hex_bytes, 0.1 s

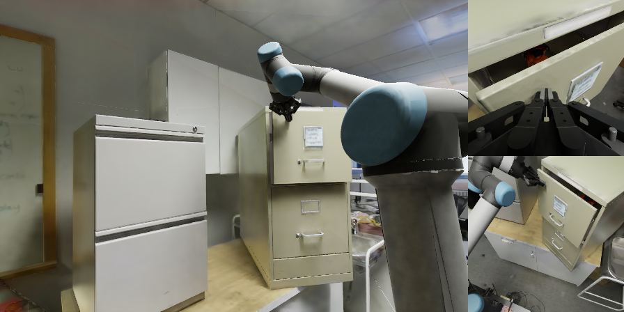R 225 -177 912, 38 58 72, 89 0 -46, 1. Camera 539, 0 -3 100, 100 2 0

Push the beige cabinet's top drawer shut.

80E7F4813800800800FEC
